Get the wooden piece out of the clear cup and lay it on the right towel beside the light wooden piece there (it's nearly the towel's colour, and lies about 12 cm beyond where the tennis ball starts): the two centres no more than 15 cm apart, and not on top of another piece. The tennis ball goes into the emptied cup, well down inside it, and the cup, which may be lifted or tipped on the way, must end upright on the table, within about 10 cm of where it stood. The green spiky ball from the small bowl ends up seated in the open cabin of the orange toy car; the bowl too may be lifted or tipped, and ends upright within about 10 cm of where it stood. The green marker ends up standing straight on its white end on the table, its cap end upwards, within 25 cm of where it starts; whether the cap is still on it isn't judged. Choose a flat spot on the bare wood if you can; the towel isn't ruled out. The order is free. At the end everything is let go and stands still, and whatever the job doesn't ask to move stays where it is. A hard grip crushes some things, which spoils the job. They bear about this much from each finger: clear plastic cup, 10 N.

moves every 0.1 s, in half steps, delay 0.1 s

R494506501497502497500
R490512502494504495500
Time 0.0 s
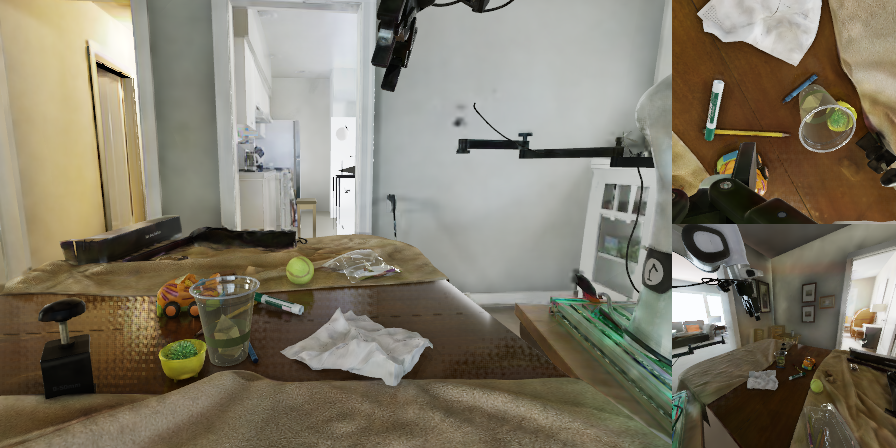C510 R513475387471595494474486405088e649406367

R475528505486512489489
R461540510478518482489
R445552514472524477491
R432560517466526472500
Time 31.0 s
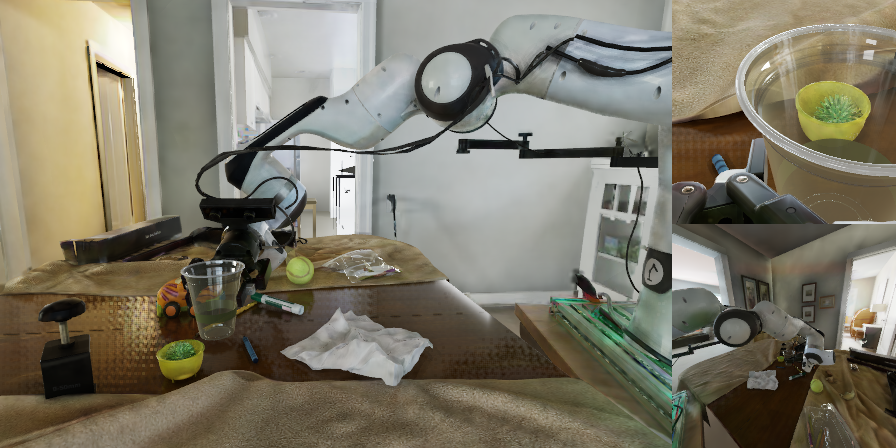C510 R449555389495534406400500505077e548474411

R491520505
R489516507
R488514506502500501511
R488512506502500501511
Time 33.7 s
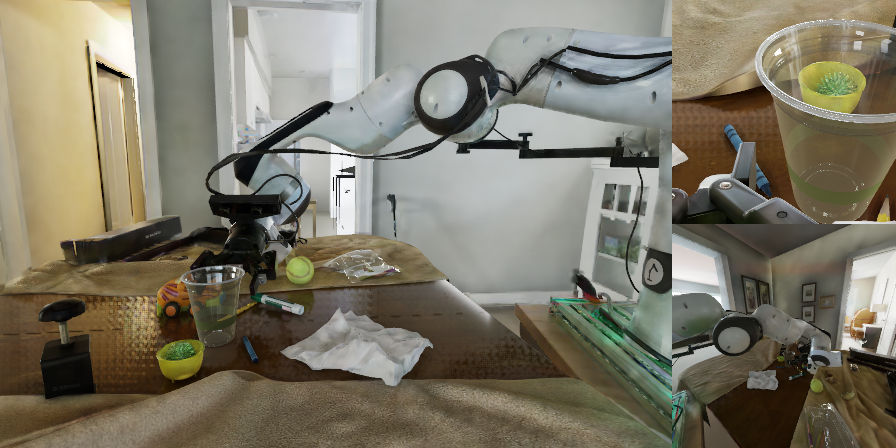C510 R451553400495535407400500505088e549478414

R525402587535490505500
R531394579545488505500
R538392574549486506500
R546420571552484506500
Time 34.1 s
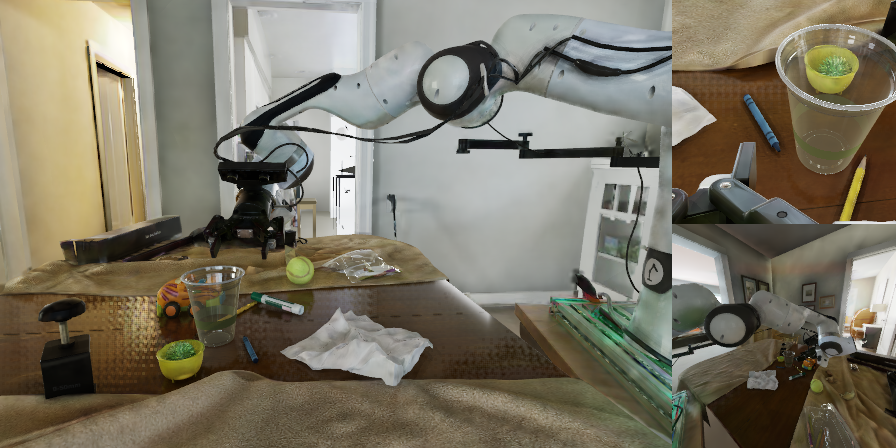C510 R454541415498550413400497501088e552470416

R551450567552484509500
R551486567552484509500
R550510569551486510500
R551522567551484510500
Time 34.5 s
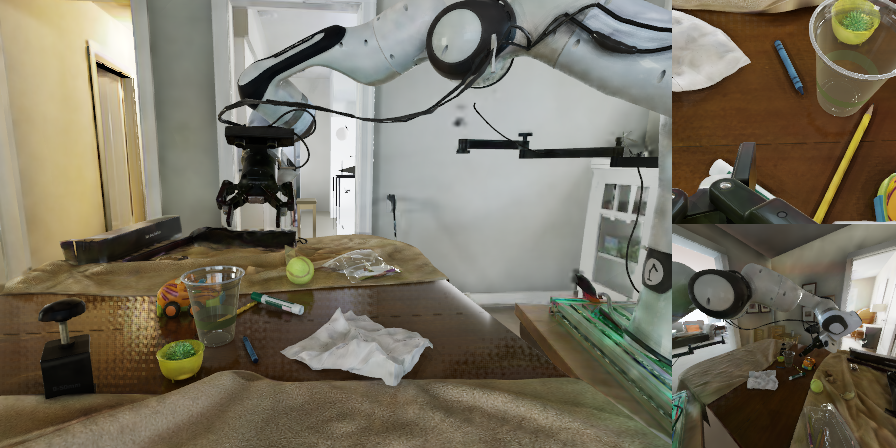C510 R458532425503569427400497493088e553456413

R553524568550484512500
R554520567550484512500
R554516567550482512500
R557512567550482512500
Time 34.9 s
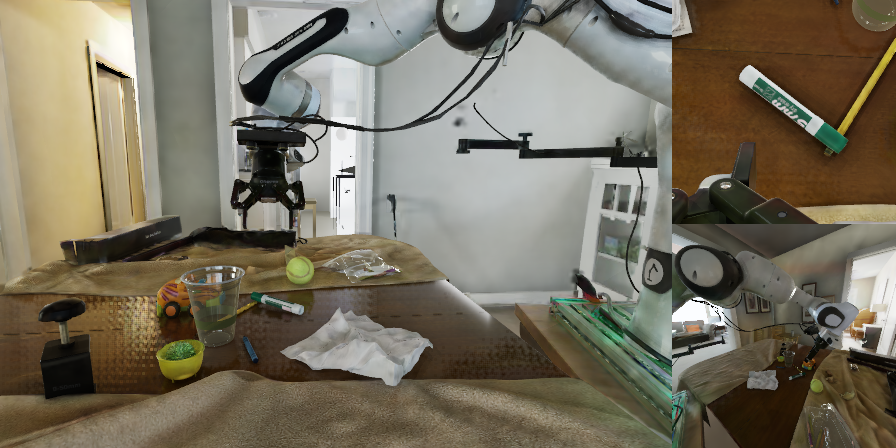C510 R464536439505587451401496485088e556445407

R558512565550482512500
R548506539535486508500
R548504533532486508500
R543504532529486508500
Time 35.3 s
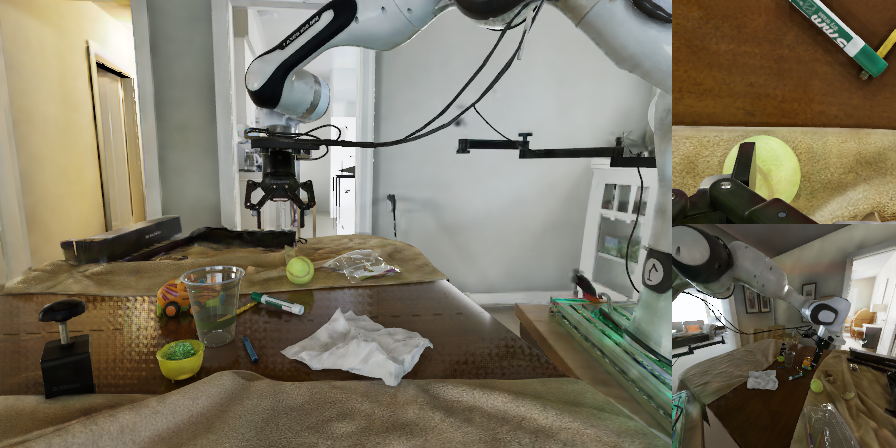C510 R468539449504596471402498478088e558437402

R542506534529486508500
R536504522522488508500
R533502516518490507500
R530500514518490507500
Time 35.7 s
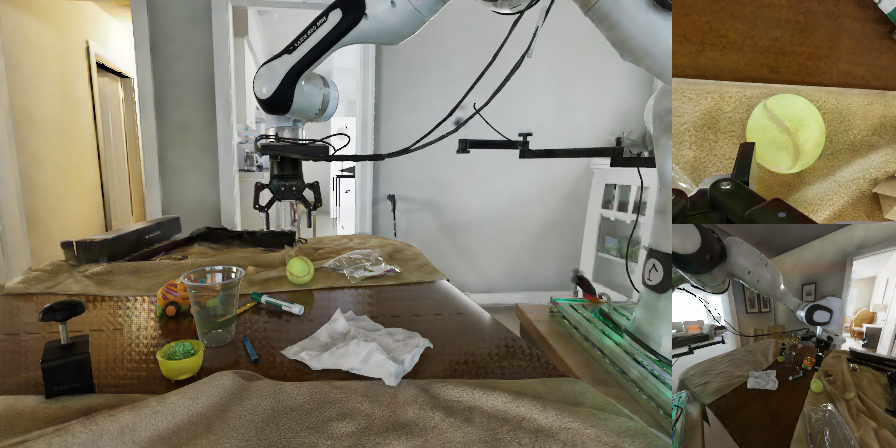C510 R472540455504599486403500474088e560432398

R527498514516490505500
R527498511515490507500
R525498510513490506500
R523496506509490505500
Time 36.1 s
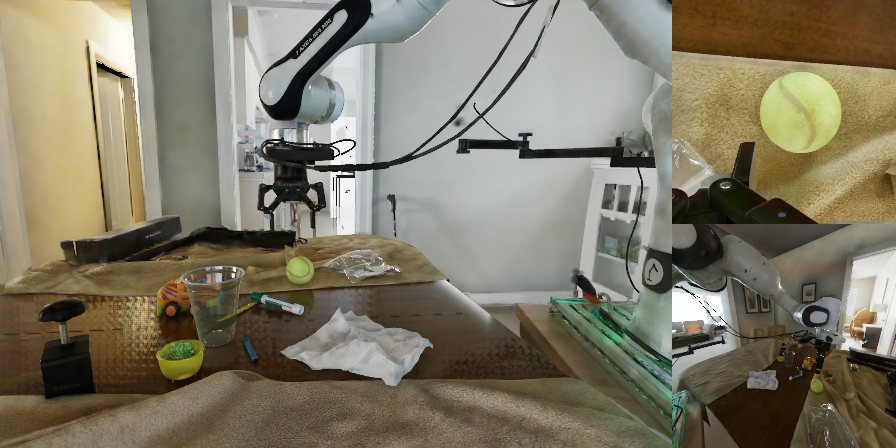C510 R474541459503600493404501472088e561430397

R523496506509490505500
R522496508512490504500
R519496505509492505500
R517496498506492505500
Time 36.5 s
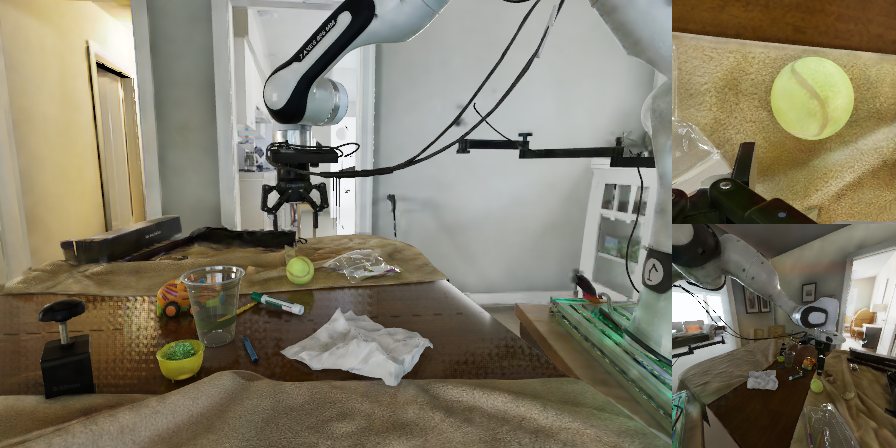C510 R475541461502600498404501471088e562429396

R515494494505494504500
R515494494503494503500
R515492494502494504500
R512492494502494504500
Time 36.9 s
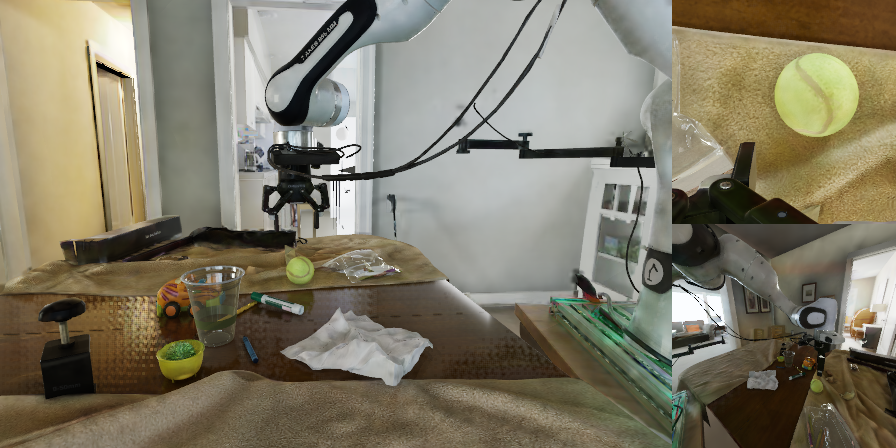C510 R476542461502600499405502470088e562428395

R512494494500494503500
R511498493
R507500495
R504502498
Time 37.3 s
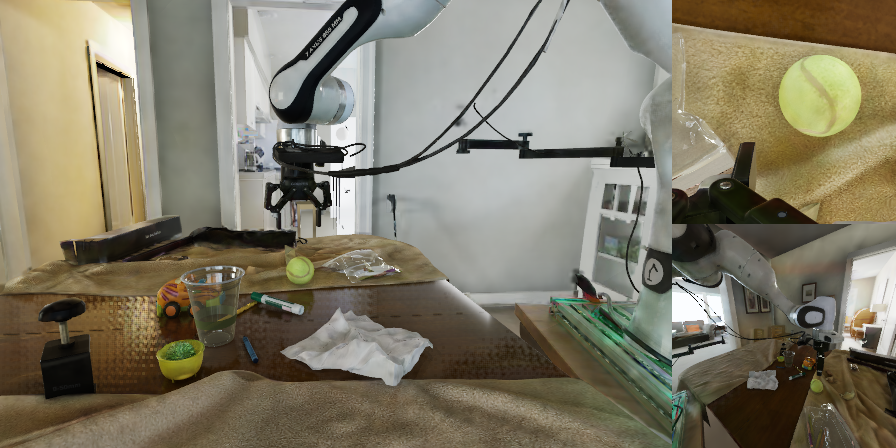C510 R477540461501600500405501468088e564426394

hold
R497502500
R496502502
R496502502
